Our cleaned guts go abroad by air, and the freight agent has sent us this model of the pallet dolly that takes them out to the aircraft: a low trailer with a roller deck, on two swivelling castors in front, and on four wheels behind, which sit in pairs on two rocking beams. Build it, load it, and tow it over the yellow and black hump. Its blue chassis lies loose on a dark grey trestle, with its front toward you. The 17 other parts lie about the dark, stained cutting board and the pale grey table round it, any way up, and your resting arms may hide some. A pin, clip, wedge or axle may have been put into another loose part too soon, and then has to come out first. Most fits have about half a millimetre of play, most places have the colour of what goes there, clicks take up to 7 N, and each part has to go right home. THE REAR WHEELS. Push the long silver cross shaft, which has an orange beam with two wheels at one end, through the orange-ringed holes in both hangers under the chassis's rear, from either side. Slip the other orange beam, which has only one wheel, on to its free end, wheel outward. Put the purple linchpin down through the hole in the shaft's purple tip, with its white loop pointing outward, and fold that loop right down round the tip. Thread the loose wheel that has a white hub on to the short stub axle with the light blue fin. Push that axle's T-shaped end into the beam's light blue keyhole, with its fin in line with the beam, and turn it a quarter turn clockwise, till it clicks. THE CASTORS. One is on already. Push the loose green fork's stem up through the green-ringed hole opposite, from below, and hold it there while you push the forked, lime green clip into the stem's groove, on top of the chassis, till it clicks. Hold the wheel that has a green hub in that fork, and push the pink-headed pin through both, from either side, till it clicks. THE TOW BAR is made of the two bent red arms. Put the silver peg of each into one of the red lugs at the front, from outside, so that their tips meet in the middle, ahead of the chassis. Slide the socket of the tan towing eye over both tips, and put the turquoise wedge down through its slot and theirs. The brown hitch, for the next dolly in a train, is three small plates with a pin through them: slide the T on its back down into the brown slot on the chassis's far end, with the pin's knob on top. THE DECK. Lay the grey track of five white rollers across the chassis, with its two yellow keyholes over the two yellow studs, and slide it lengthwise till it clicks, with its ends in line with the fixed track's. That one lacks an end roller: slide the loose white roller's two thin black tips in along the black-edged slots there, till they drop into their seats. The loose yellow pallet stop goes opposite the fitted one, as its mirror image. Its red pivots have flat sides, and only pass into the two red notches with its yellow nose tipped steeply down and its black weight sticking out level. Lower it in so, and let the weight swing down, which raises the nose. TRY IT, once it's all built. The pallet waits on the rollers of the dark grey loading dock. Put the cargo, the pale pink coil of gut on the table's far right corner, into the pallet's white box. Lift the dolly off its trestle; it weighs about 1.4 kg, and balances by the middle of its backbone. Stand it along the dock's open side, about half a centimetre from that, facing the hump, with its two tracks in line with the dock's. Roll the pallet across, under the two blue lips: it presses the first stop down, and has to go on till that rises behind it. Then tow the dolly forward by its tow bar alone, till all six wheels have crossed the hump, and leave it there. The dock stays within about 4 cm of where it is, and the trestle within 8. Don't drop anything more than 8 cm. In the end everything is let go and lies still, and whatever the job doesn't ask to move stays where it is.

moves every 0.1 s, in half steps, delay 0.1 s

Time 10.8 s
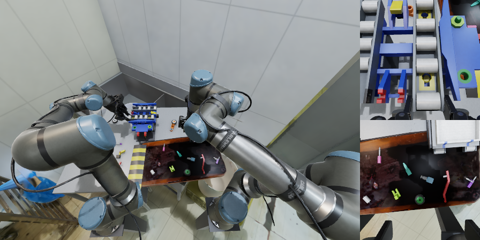C551 R520651352500600500600500504088 L414695410549587503505500400039

L500508500
L500506500
L500504500
L502504499
